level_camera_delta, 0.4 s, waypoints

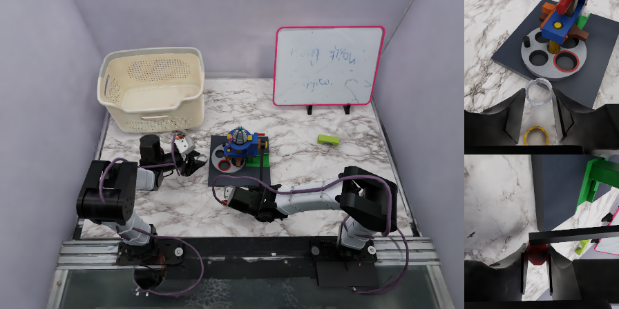R 126 900 363, 0 77 64, 3 -64 77, 24. L -107 873 477, 84 28 46, 48 -1 -88, 39. Camera 940, 1 87 49, 100 -1 0

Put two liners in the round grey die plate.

R500500500500500500476 L552496496502511498497
